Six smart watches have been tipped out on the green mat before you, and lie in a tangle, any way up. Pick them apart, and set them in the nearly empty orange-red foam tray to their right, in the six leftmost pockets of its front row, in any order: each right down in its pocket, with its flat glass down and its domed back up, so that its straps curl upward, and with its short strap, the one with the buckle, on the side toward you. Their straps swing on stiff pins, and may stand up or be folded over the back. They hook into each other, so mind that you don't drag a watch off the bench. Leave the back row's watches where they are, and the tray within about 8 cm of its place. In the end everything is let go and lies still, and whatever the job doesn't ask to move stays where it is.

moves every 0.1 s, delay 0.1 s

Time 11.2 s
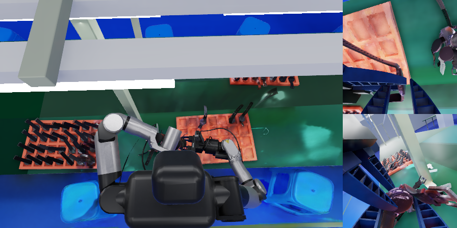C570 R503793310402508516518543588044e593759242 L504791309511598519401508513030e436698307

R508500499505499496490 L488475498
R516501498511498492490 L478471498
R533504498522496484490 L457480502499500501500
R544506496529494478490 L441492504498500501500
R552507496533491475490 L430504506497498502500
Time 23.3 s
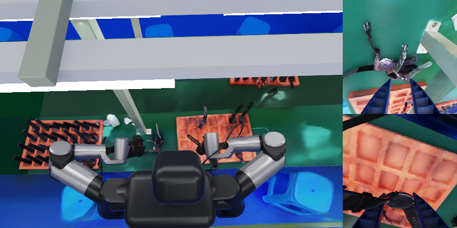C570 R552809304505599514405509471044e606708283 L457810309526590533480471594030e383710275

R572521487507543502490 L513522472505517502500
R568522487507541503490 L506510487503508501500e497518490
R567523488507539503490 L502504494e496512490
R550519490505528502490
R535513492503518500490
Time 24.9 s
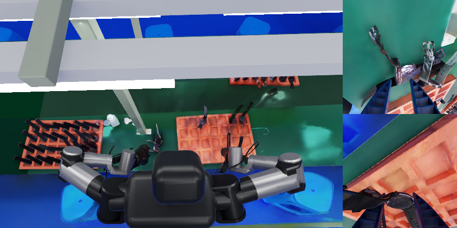C570 R590827299514596523415500553044e617708263 L463826303531588536500462592030e386728273

R499511499 L505514503
R499508498 L504508502
R500504499 L503503501500500500470
R500502498 L503501500500500500470e500507493
R499501499499501500514 L502501500500500499484e499507491
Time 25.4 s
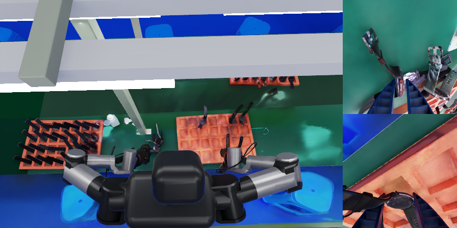C570 R590831299514596523415500553044e617711264 L464831304531588536500462592016e387734271

R499501499499501500513 L502501499500499499486
R499500501500500500512 L501501499500500500486
L501501499500500500486
R500494501 L501498499
R500489501 L501494500e497502492
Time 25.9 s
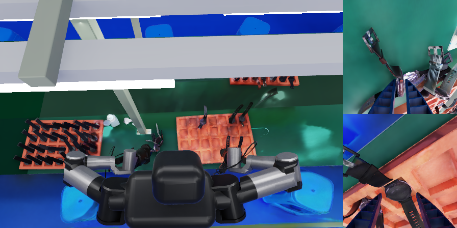C570 R589830298514596522415500553056e617709263 L465831304531588537499462592015e386735269

R500472508 L501483500e494496492
R499459515 L500474501
R499447527 L500466502
R499443533 L500461503
R499454530 L501468504
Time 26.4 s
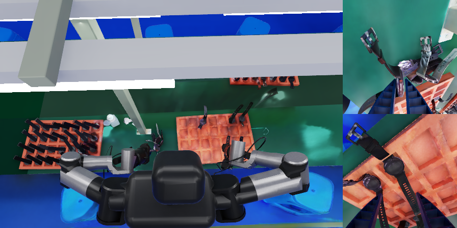C570 R589810305515597520416501554056e617699262 L464819303531588536499463593014e384731268

R499467522 L501477503
R500484509 L500488503e497497497
R500494505 L500495503e499501496
hold
hold
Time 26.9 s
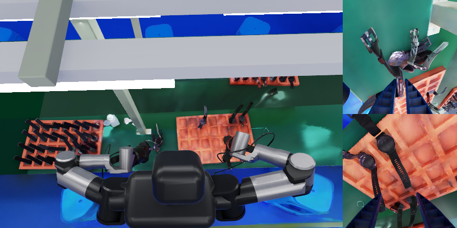C570 R589802311515596523415500553056e617692261 L465813304531588536499462592014e382727268

hold
R492495500499500503500 L506495501497495496490
R483491500498500506500 L510491501494489492490
R466481503496501513500 L521482504489479484490
R453475503494501518500 L529477504484470478490
R447470509494501520500 L535474506481467476490
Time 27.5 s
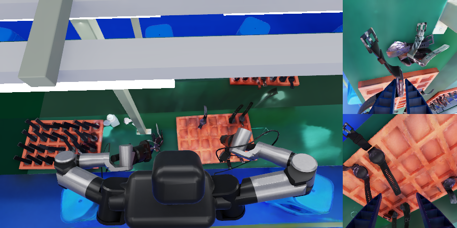C570 R578798309501599515417492554056e617690261 L470808305537587533471477593014e383728268

R443471508493501522500 L536475506478466475490
R440473509493501523500 L536477507477466476490
R440476507492502522500 L535480507475466477490e512528497
R438480506491501522500 L535483506473467477490e516532497
R437483506490501523500e495528522 L535485506471467478490
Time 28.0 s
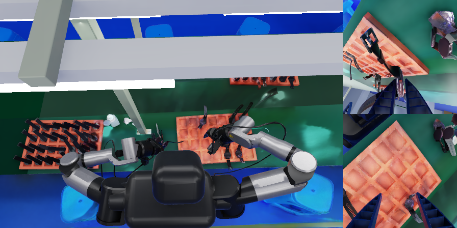C570 R547785311462592500426469560056e615691265 L488797307555580526423536553014e387737269

R439487505489501522500e494534523 L533489506471470480490
R441490502489501522500 L532490506472472481490
R457494502492500516500 L522494505478479486490
R472498502494500510500 L516496503485487491490
R487500501497500504500 L507499502493494496490
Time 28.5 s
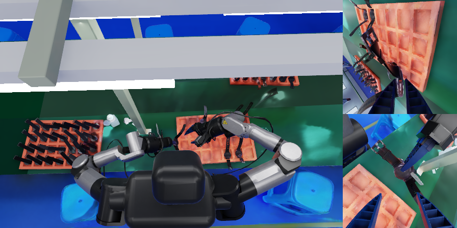C570 R519778313432572486440456567056e612704276 L503792310568571519430570486014e396750268

R496500500 L502499501e504506496
Le502504496
hold
hold
hold
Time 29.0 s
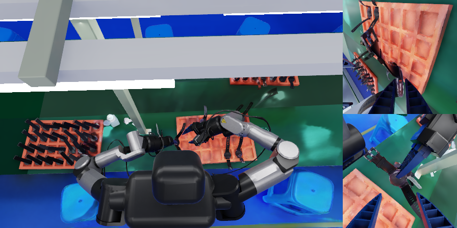C570 R518779313431571486441456567056e611707277 L504792310568570519431571485014e397752267

R496505499
R491509498
R482518495498499501500
R476524494498499502500
R477525495
R480522494498500500500
